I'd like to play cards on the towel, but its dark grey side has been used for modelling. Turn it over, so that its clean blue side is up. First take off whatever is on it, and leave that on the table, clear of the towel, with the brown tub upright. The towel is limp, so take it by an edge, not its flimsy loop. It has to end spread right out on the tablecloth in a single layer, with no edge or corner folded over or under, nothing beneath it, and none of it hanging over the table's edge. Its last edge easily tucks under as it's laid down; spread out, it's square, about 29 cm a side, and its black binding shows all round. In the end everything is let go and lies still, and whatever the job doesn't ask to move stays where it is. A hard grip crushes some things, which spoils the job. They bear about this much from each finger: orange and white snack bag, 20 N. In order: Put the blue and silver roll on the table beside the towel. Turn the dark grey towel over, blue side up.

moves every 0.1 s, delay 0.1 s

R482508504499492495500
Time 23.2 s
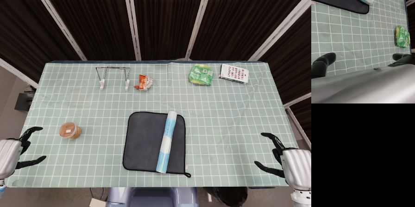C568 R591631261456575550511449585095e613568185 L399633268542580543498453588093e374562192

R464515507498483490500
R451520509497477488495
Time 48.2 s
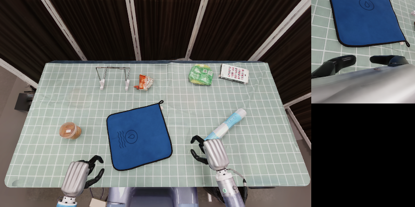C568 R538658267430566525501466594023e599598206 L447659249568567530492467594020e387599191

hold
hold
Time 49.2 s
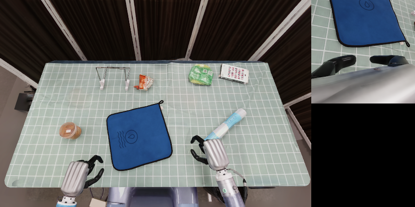C568 R538658267430566525501466594023e599598206 L447659249568567530492467594020e386599191

done
